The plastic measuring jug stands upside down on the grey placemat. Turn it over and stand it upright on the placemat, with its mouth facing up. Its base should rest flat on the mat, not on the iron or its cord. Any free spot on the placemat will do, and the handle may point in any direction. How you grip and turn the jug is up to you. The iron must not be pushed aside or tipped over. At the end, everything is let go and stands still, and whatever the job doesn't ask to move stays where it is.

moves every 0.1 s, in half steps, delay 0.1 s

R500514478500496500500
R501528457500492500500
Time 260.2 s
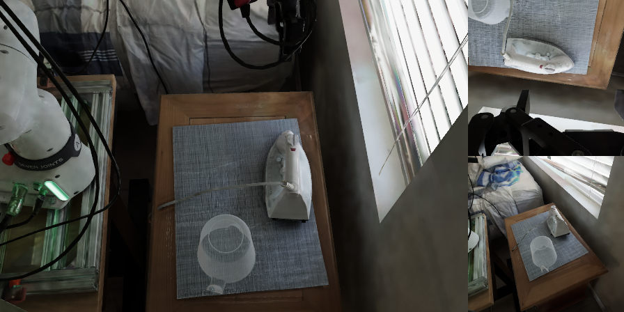C560 R517654394500600497483503599087e403558372

R501556416501484498500
R504576382502478496500
R504594356502472496494
R504600347502468496494
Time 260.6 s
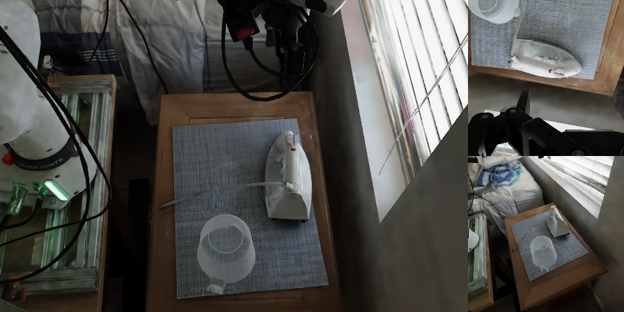C560 R517663381500600498476502597086e405558371

R502604347502466494489
R503604349502464494494
R501604353502462494488
R498604356502460496493
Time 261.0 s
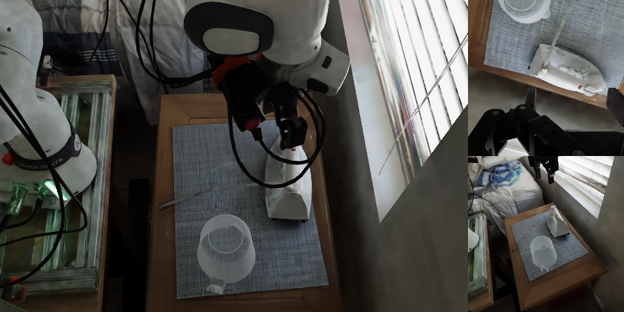C560 R516678358502600501461500592073e410558368

R495604359502458496488
R490606363502458496493
R486604370504458495488
R479604376504456495493
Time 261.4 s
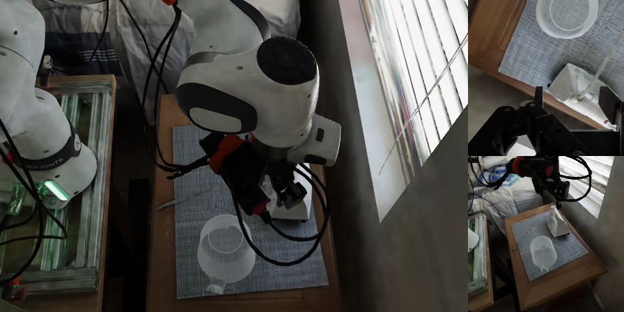C560 R514694338502600502443499582059e421559365

R469600383504454495491
R461598388504454495500
R448594398505452493500
R438590404503452493500
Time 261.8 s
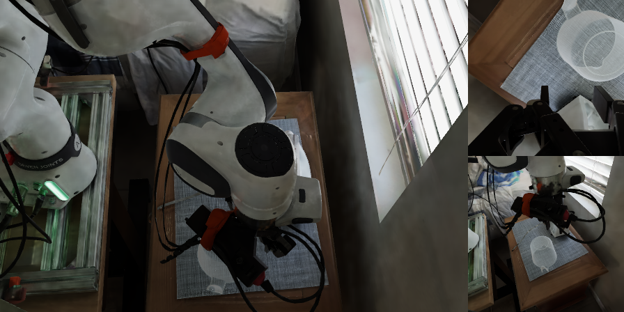C560 R507708322503600507426498568050e432562361

R427584417503450493500
R416580427502448494500
R417568450502450494500
R422558465503454493500
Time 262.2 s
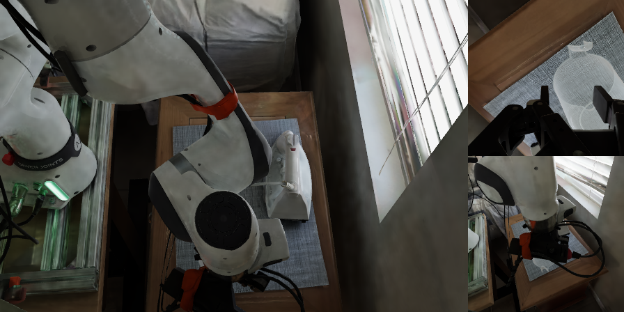C560 R494720310503599510412497548050e439566355

R439542481501462492500
R455528489500470494500
R476514494500480496500
R493504497498488495500
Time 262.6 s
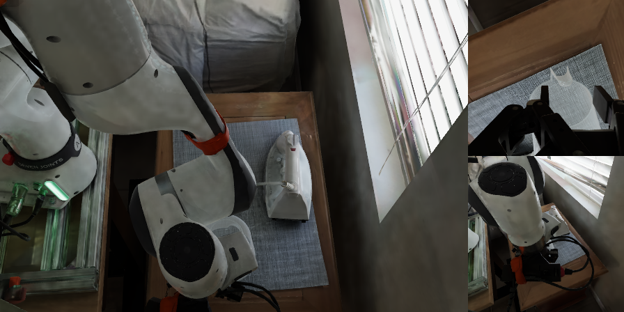C560 R485726308502599513406498533050e441568352

R503500499498494495500
R503498497498496495500
R502498496
R502498496
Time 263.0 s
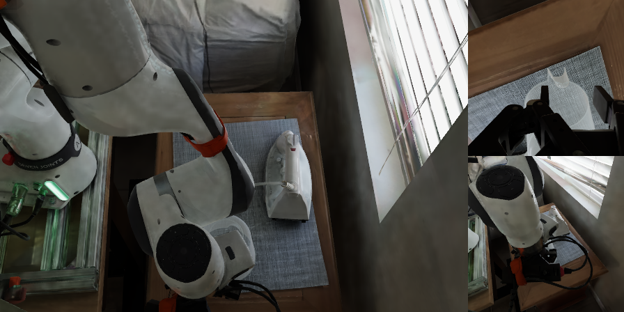C560 R485726308503599513405499531050e441568351

R500498496
hold
hold
hold
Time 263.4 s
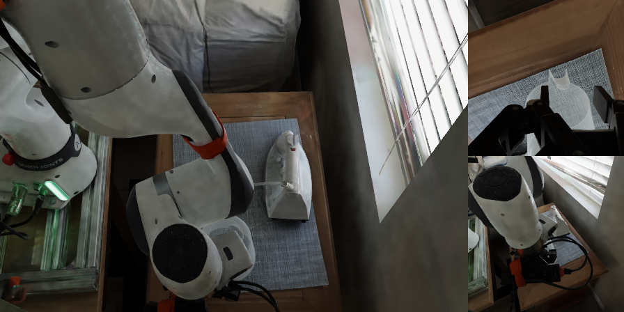C560 R485726307504599512405500530050e441568351

hold
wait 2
R508522508500498500500
R515544511500494500500
R514574513499494502500
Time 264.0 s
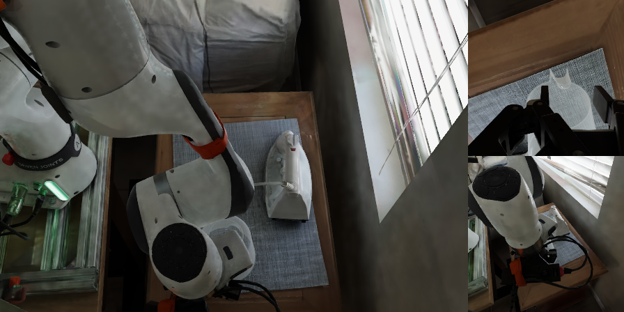C560 R486727308505599512404501530050e443569350

R511600511501494503500
R507594503
R509580495
R509552489
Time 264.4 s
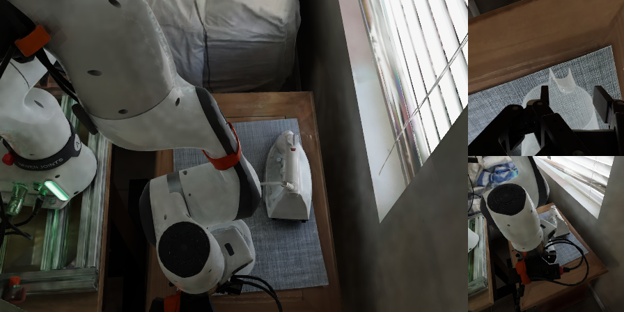C560 R486738312504599512404500527050e448573347

R512530488
R513516490
R512512492
R511510494500500500460
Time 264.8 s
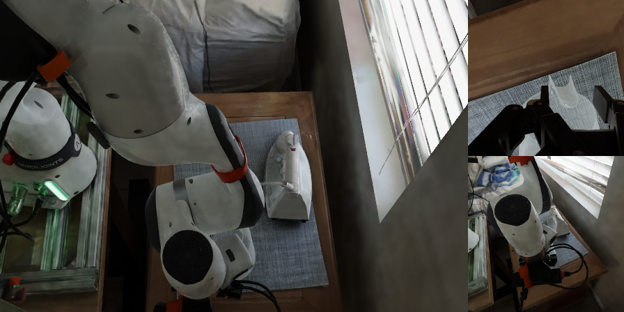C560 R486740311504599512404500527050e452576344

R509510495499500502460
R504510495499500502460
R501508498499500502463e502506490
R500504500499500502473
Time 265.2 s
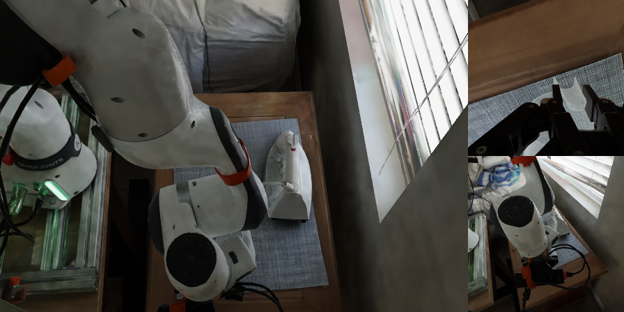C560 R487741310504599512404500527021e452577343

R500502500500500500479
R499502502499502502479
R497502501499502502479
hold
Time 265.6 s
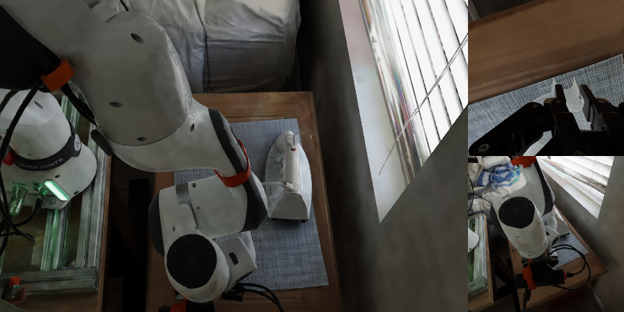C560 R488741310504599512404500527021e452577343

hold
hold
hold
R497484501
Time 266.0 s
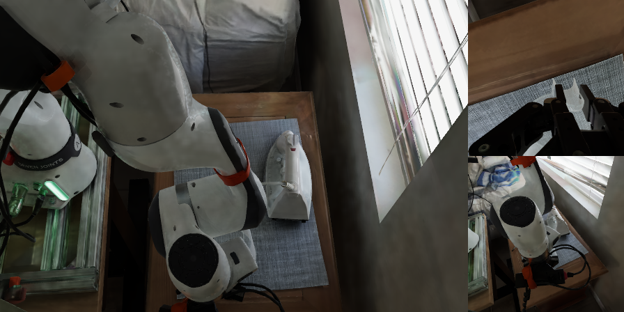C560 R488741310503599512404500527021e452577343

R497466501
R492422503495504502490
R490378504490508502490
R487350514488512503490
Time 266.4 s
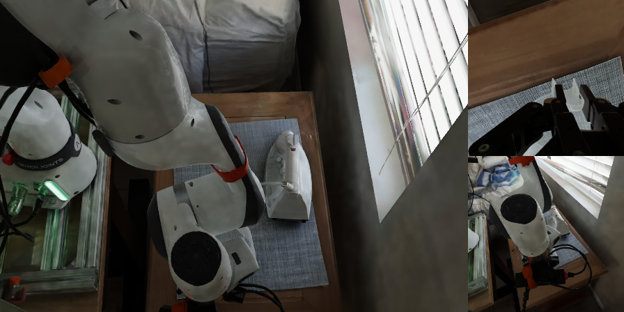C560 R487738307501600508404499529021e449574346

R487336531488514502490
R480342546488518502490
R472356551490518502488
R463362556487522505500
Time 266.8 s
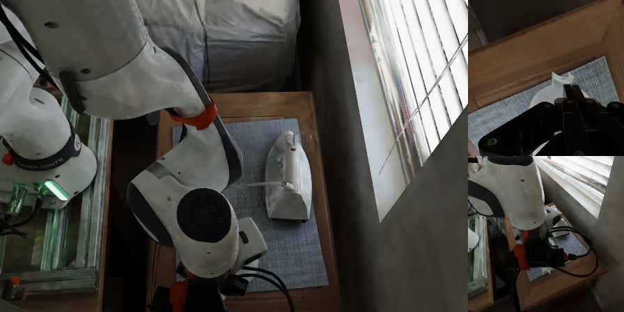C560 R488718307498600496406500535000e434565356

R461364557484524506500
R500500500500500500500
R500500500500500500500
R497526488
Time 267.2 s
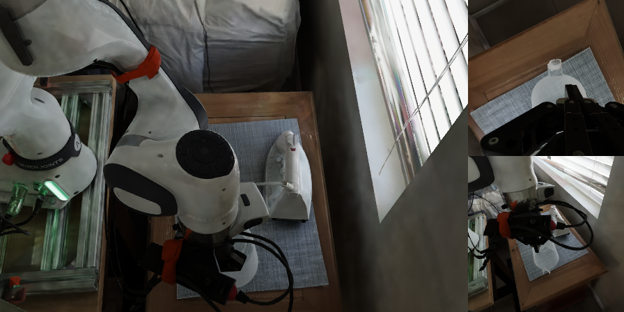C560 R487707312498600490409502541000e420560360

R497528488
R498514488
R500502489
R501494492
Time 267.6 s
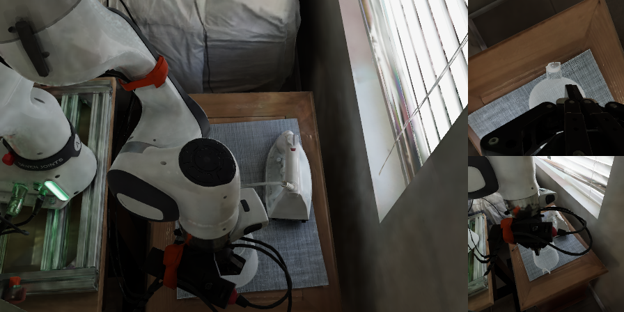C560 R487711311496599490409500540000e424560359

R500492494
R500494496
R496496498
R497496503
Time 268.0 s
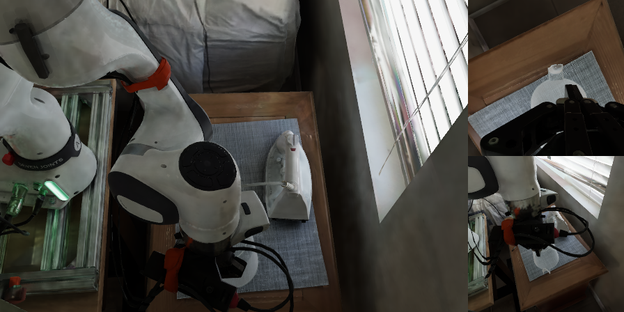C560 R487711309497599490408501540000e424560359

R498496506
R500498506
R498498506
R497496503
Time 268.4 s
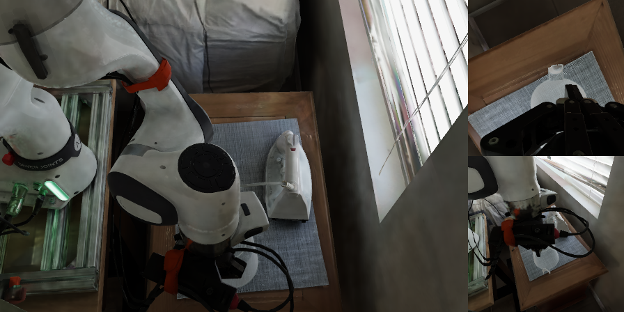C560 R487711310497600491408501539000e424560359

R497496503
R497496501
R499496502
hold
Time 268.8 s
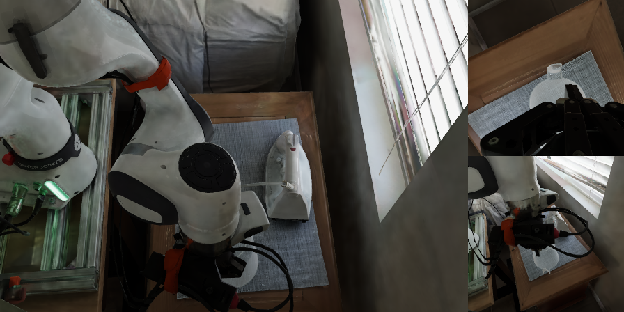C560 R487710310496600491408500539000e424560359

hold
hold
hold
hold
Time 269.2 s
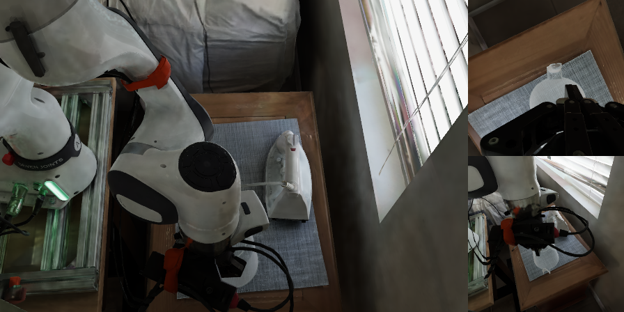C560 R487710310496600491408500539000e423560359

hold
R500514496503498499514
R501526492505496498506
R504550486510492498540
R505574478513490495531
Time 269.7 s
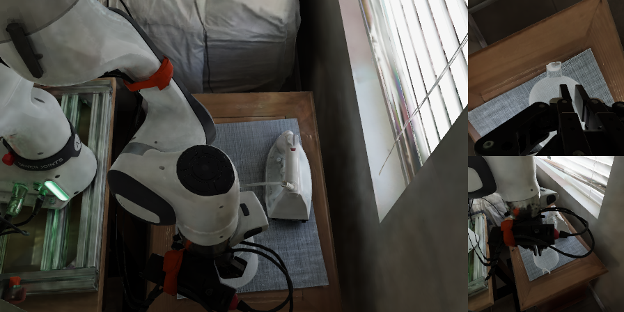C560 R486711311497600495408499538009e426561358

R510586472513488495540
R511590468513486495531
R509578469508486497522
R508564471505488498513
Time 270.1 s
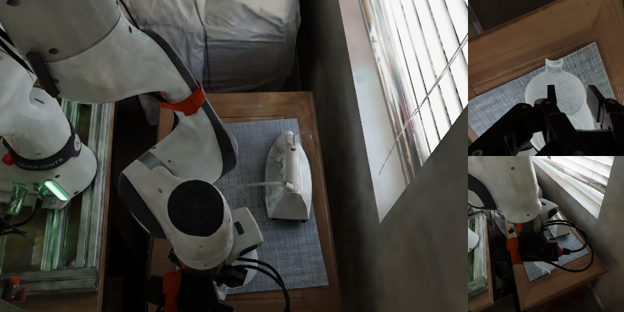C560 R487720310500600505406498533046e434564356

R506544474501494498500
R506530481
R505520483
R504516486
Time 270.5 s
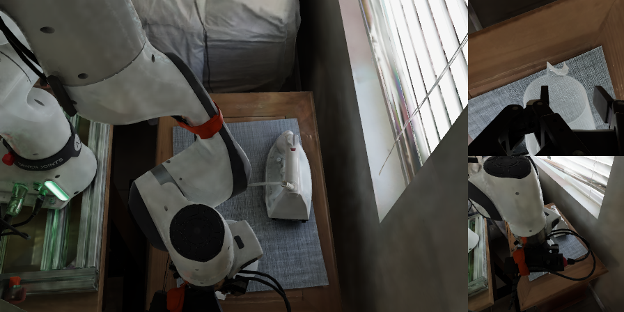C560 R487724309500600508405498531050e439566353

R504514486
R502514486
R501514487
R500512489
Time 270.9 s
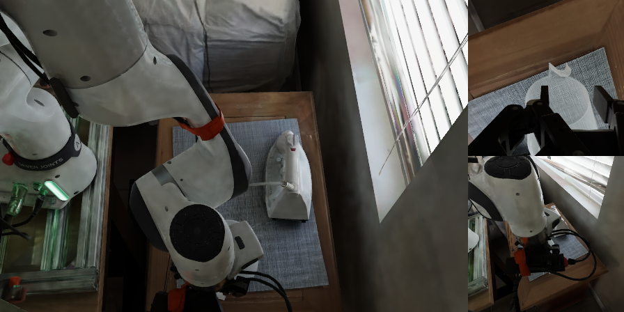C560 R488725308501600506405499531050e440567352

R500508494
R502504496
hold
hold
